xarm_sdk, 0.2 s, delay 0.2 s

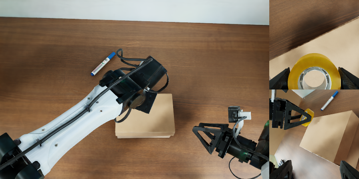R 216 -190 191, 51 80 -31, 39 -54 -74, 59. L 317 -18 164, 33 -16 -93, -38 -92 2, 55. Camera 58 6 811, 40 -1 -91, 3 -100 2
right.set_servo_cartesian([216.2, -190.2, 190.8, -112.7, -36.3, -18.8])
right.set_gripper_position(507)
left.set_servo_cartesian([317.0, -17.8, 163.6, 178.5, -21.5, -22.0])
left.set_gripper_position(478)

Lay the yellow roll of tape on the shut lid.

right.set_servo_cartesian([219.5, -195.5, 197.0, -106.2, -26.4, -28.4])
right.set_gripper_position(498)
left.set_servo_cartesian([289.5, -29.8, 127.1, 179.5, -20.4, -20.3])
left.set_gripper_position(125)
